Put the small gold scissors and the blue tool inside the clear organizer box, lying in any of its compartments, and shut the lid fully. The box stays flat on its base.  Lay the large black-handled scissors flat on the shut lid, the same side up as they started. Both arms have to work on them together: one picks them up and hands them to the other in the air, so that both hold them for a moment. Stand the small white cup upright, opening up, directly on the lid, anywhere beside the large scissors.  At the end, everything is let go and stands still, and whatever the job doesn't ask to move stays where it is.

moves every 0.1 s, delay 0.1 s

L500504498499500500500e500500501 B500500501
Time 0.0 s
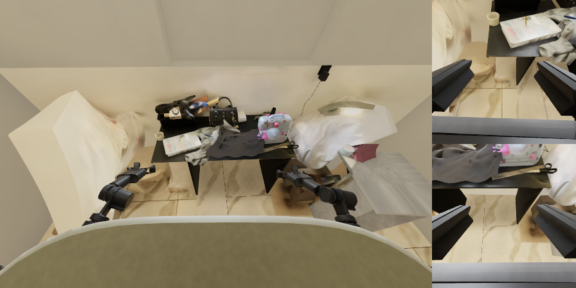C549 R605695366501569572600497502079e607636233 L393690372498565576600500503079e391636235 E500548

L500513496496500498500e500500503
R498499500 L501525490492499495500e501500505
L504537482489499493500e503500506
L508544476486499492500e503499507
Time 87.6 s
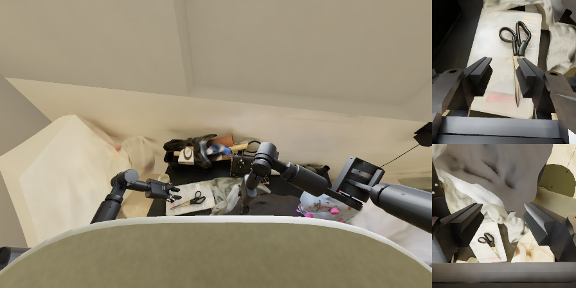C548 R530688318494600504499504400055e601611292 L445714342555582517531499405034e405636257 E500548

hold
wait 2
L499502504500499501500e498499502
L494506514499495501500e493498507
L487510527499489500500e485497512
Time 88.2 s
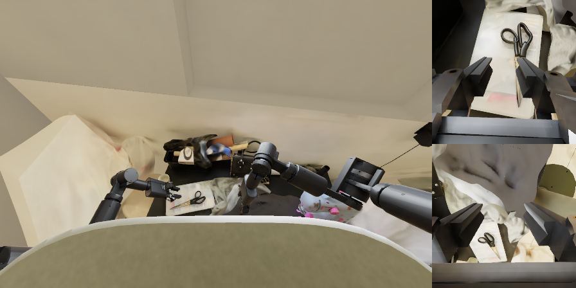C548 R530688318494600504499504400055e601611292 L445714344554582518533499406034e404635258 E500548

L479514538499484500500e478495516
L470516543499481501500e474493520
L458517548499478501500e471490523
L449516548500477501500e470488523
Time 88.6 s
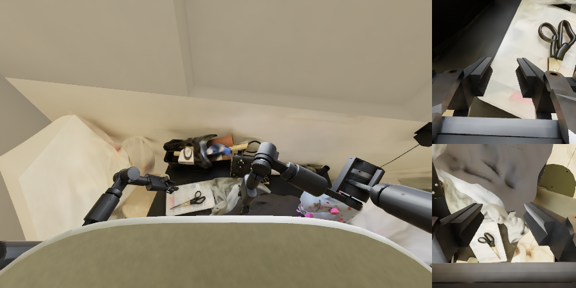C548 R530688318494600504499504400055e601611292 L434720360547583530557497418034e395633265 E500548

L442514546501476501500e471487521
L439509541502477501500e473486519
L442505534502480500500e477487516
L451503525502485500500e482489513
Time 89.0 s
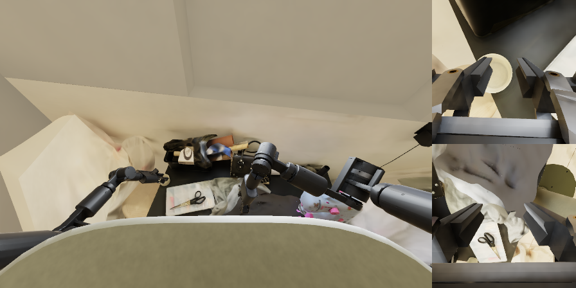C548 R530688318494600504499504400055e601611292 L410726379533583545582498442034e384628274 E500548

L470500515501491500500e490493507
L488499506501497501500e496498502
L498499501
hold
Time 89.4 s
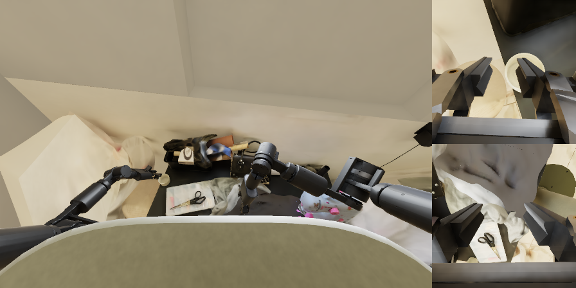C548 R530688318494600504499504400055e601611292 L400726385528582550588499452034e379625277 E500548

hold
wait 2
L501504500e499498503
L501512498e498495507
L499513498e497495507
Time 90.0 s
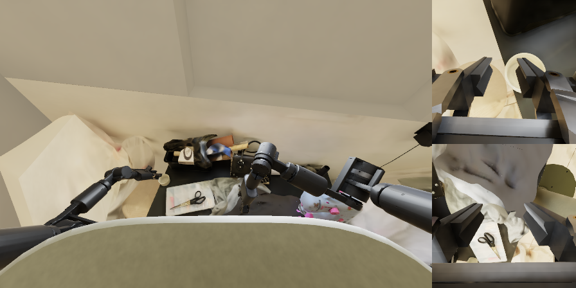C548 R530688318494600504499504400055e601611292 L400728385528582550588500452034e379625278 E500548

L499506499e499497505
hold
hold
hold
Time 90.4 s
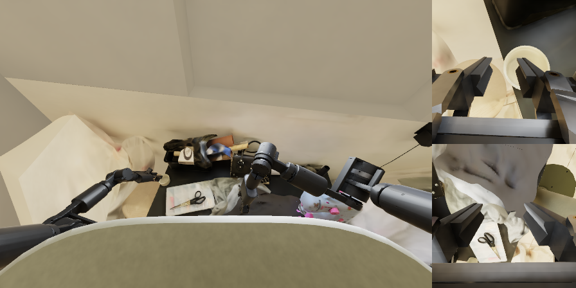C548 R530688318494600504499504400055e601611292 L400731384528582550588500452034e379624279 E500548

hold
L501501500e501498503
L503505500499501499500e503495509
L505509501499501498500e505491516
L504511502e506489519
L503510503e508487520
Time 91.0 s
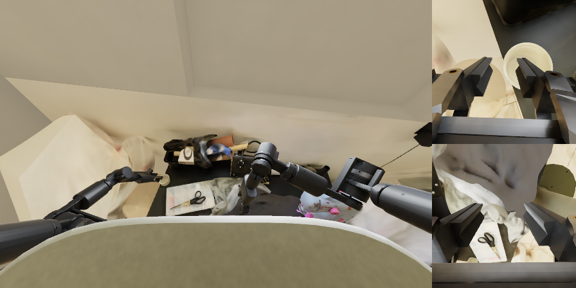C548 R530688318494600504499504400055e601611292 L400734384529582549587499451034e380622283 E500548

L500510502e509486521
L497507502501498500500e508486520
L496503502e505490513
L497503499500499501500e503492510
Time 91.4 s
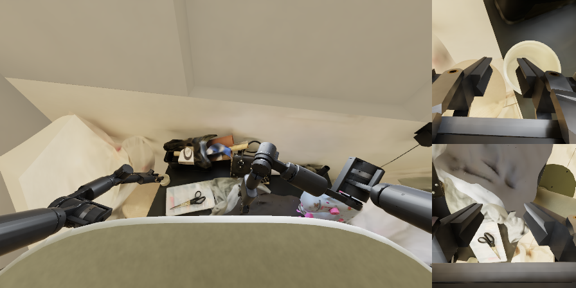C548 R530688318494600504499504400055e601611292 L400737384529582550587499451034e383617291 E500548

Le502496504
hold
hold
hold
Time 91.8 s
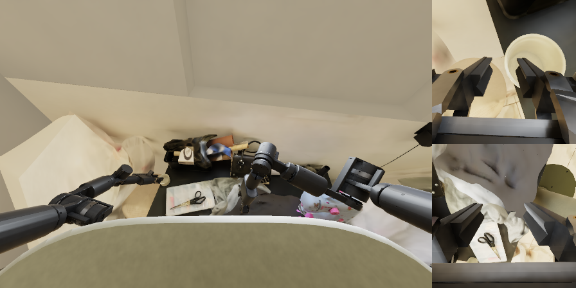C548 R530688318494600504499504400055e601611292 L399739384528582550588499452034e384615293 E500548

hold
L502499502
L504498503
L503498502500500500466
L501499501500500500466
L500499500500500500477
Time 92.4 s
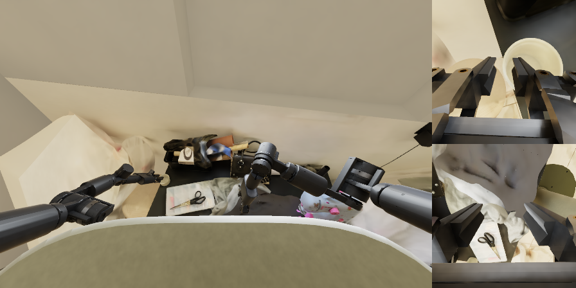C548 R530688318494600504499504400055e601611292 L400738385528582550588499452015e384615294 E500548

L500499500500500500494
L500500500500500500494
L500500500500500500494
L500492501499502499494
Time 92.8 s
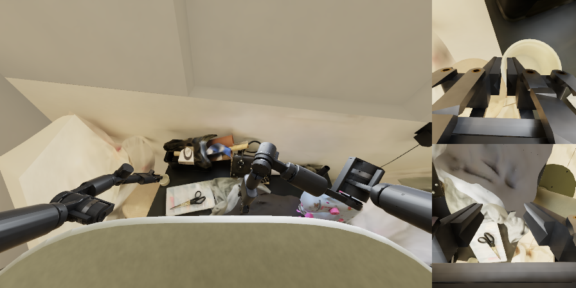C548 R530688318494600504499504400055e601611292 L400738385528582550588499453007e385613295 E500548

L500490500500500500494
L500485500e510454539
L507469499
L509457501
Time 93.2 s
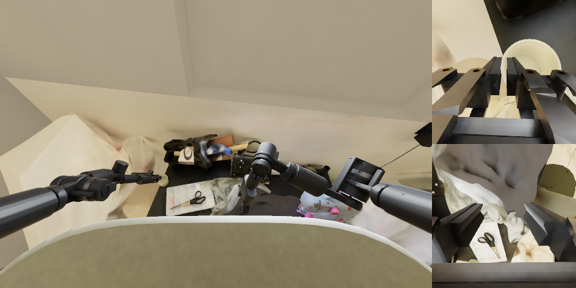C548 R530688318494600504499504400055e601611292 L400734383528583549587500450007e386602304 E500548

L515462493
L521469484
L518478485e462478493
L513482492e459494483
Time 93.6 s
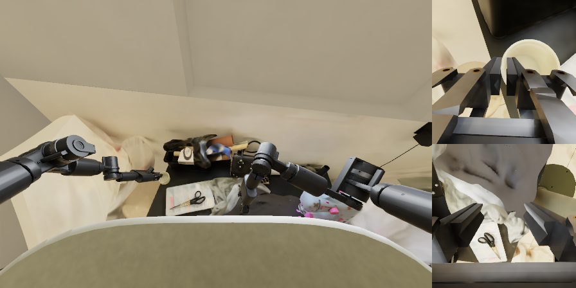C548 R530688318494600504499504400055e601611292 L406721379528582550587501450006e379583312 E500548

L504491496
L500497500
L500499500
hold
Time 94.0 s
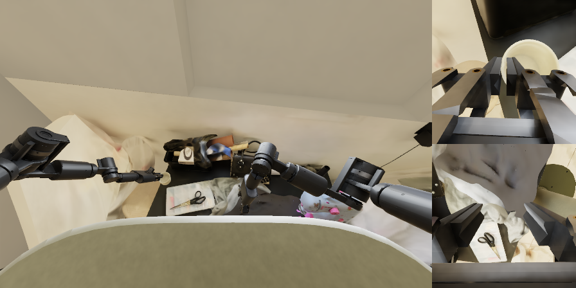C548 R530688318494600504499504400055e601611292 L409717376528582550588500452006e368581308 E500548

hold
hold
L500500501e499502498
L496502503501499500495e499504498
L490505507502500502495e501507497
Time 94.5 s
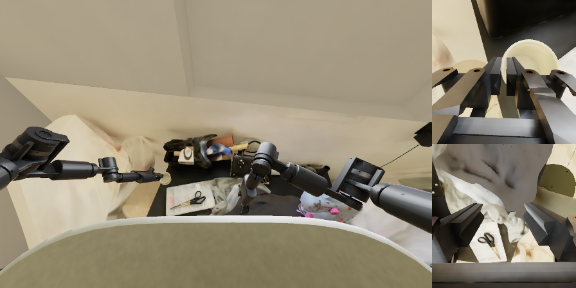C548 R530688318494600504499504400055e601611292 L409717376528582550588499452006e368582308 E500548

L485507510502497501495e505508499
L481508512503498501495e505511498
L479510512503497500495e507514497
L477510514504498501495e507516496
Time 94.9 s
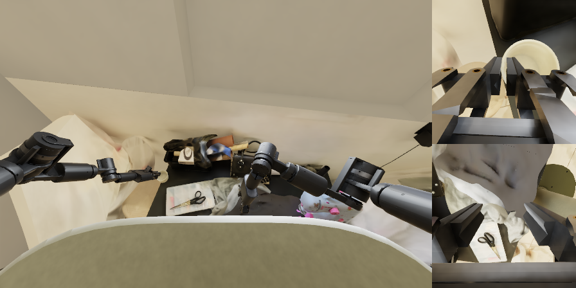C548 R530688318494600504499504400055e601611292 L402719382525580555590502456006e369586306 E500548

L475511514504497501495e508519495
L476511513504499501495e509521493
L479509512504500500495e510522492
L480508511504501501495e511523491
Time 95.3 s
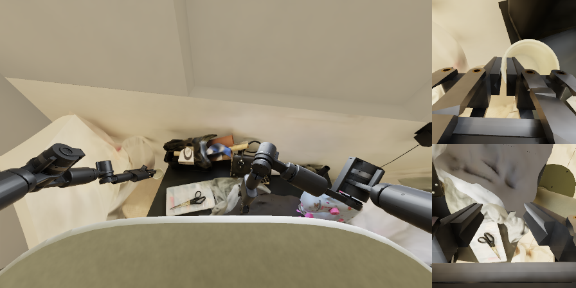C548 R530688318494600504499504400055e601611292 L391723388523576561591506459006e372594304 E500548

L482508509503501500495e512524489
L486507506503502500495e512525487
L491505502502503500495e512524486
L494504499500503499495e512523486
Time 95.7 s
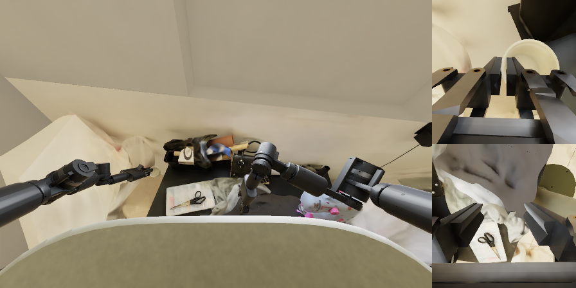C548 R530688318494600504499504400055e601611292 L384725393524572565590509457006e377604299 E500548

L497504497499503500495e513524483
L500503494499504500495e512524482
L504502491498504499495e510524479
L507501488497504500495e511525476
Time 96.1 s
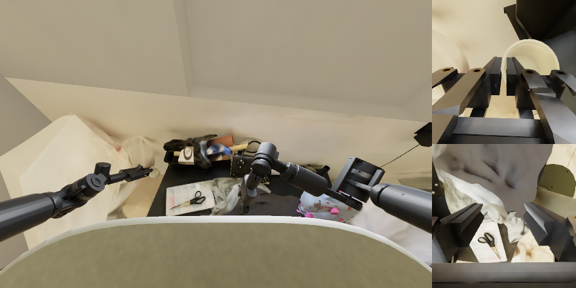C548 R530688318494600504499504400055e601611292 L384725393529572563587508452006e383614292 E500548

L508499487496503500495e515522477
L509500483495502500495e512519478
L509499482495501501495e513518477
L508496482495500501495e513516477
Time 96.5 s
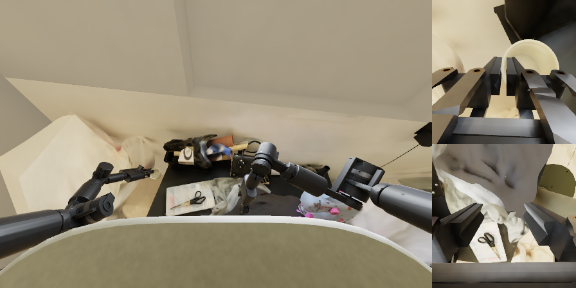C548 R530688318494600504499504400055e601611292 L389723388533574559585504447006e388623282 E500548

L507498479494500501495e512515477
L506496480495499502495e512513478
L505493481496498502495e512512477
L504494480495497501495e511510479
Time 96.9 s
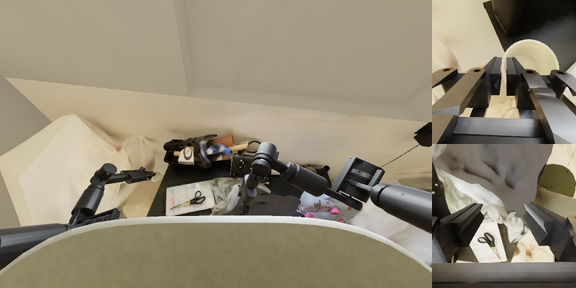C548 R530688318494600504499504400055e601611292 L395720381533578554584502446006e393629273 E500548

L501493482496496501495e510508481
L500493483496496502495e509507482
L499494485496496502495e507506485
L498494488497496501495e507505487
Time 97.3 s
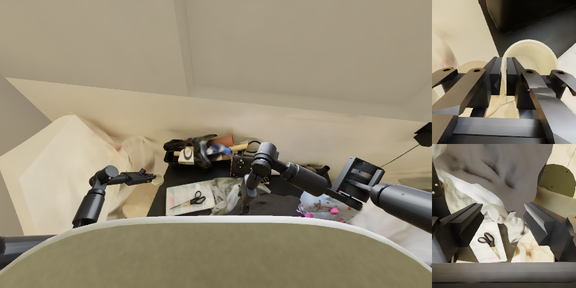C548 R530688318494600504499504400055e601611292 L398716374531580551586500449006e397633265 E500548

L496496489498496501495e506504489
L494497492499496501495e504503491
L494499495499496501495e502501495
L493501498499497501495e501500499
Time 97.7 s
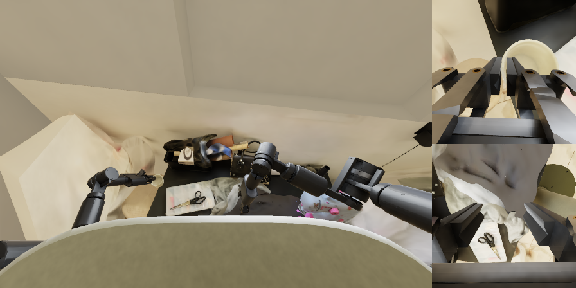C548 R530688318494600504499504400055e601611292 L399714370530581550587499451006e399634261 E500548

L492502499
L492501500
L492501500499498502495
L492502499499498502495
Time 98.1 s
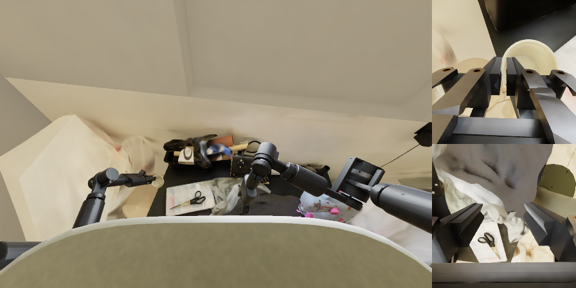C548 R530688318494600504499504400055e601611292 L399714370529582550587499451006e399635260 E500548

L495501499
L498500500
hold
L500502499e499500499
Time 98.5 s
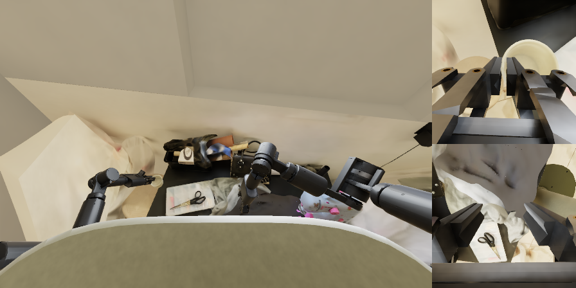C548 R530688318494600504499504400055e601611292 L398714369528582550588500452006e399635260 E500548

L506508496499499502495e497502493
L515514494498498503495e495504486
L526520489499499503495e493505481
L538520485e493506477
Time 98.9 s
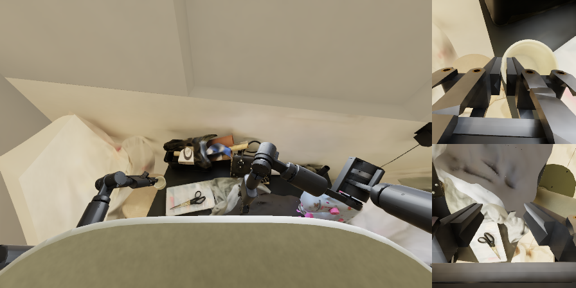C548 R530688318494600504499504400055e601611292 L403718368525583549589500455006e398636257 E500548

L547519481e494505477
L550516479501502499495e495504478
L544511480501503497495e497503482
L530506486501502498495e498501489
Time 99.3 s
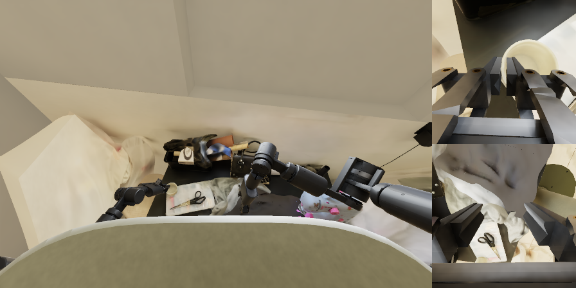C548 R530688318494600504499504400055e601611292 L423726359526583550589500454006e395638248 E500548

L512502494e499500495
hold
hold
hold
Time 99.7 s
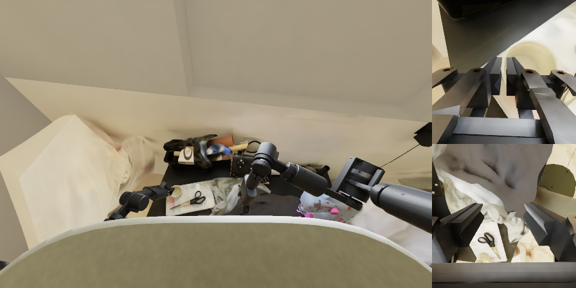C548 R530688318494600504499504400055e601611292 L428727357528582550588499453006e395638245 E500548

hold
L500500500500500500523
L500500500500500500523
L500499500500500500520
L500499500500500500505
hold
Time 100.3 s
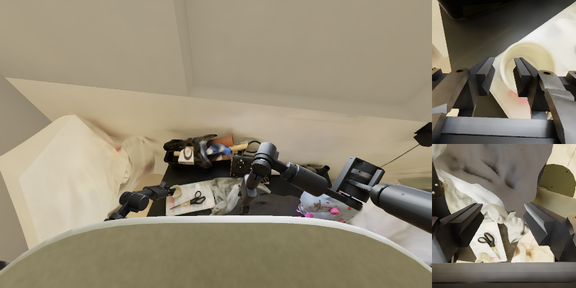C548 R530688318494600504499504400055e601611292 L428727357528582550588499453027e395638245 E500548

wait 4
L500490500
L500479500
L494470493500500500511
L488463486500500500511
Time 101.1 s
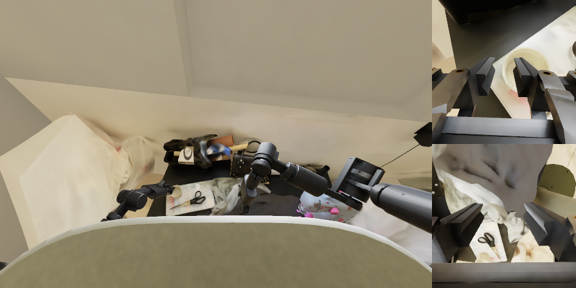C548 R530688318494600504499504400055e601611292 L427720357527582550588499453028e394638244 E500548

L483466479499500500523
L481469476499500500517
L485476480500500500519
L487481484500500500510
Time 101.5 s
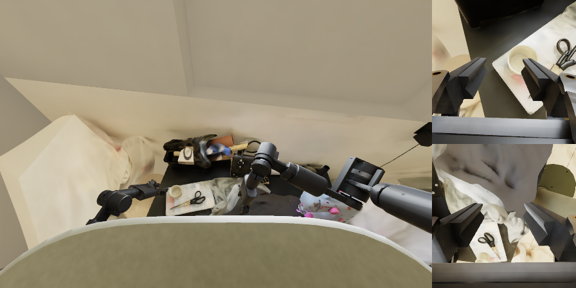C548 R530688318494600504499504400055e601611292 L420706349527582550588500453051e388638236 E500548

L494490492500500500507
L499498498
hold
hold
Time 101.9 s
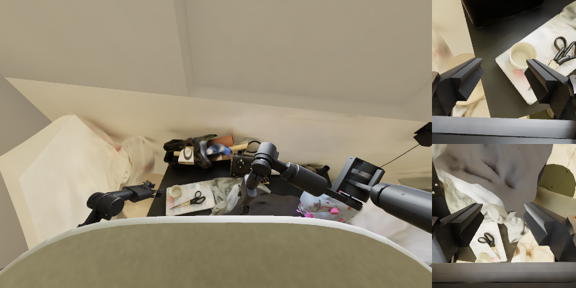C548 R530688318494600504499504400055e601611292 L417702346527582550588500453058e386637232 E500548

hold
hold
hold
hold
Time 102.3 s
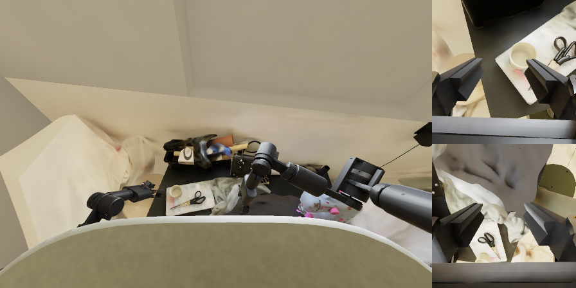C548 R530688318494600504499504400055e601611292 L417702346527582550588500453058e386637232 E500548

hold
hold
hold
hold
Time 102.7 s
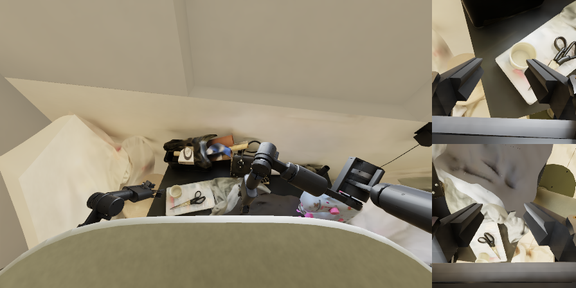C548 R530688318494600504499504400055e601611292 L417702346527582550588500453058e386637232 E500548

hold
hold
hold
hold
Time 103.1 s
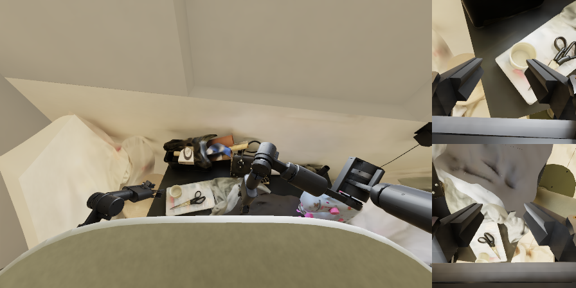C548 R530688318494600504499504400055e601611292 L417702346527582550588500453058e386637232 E500548

done
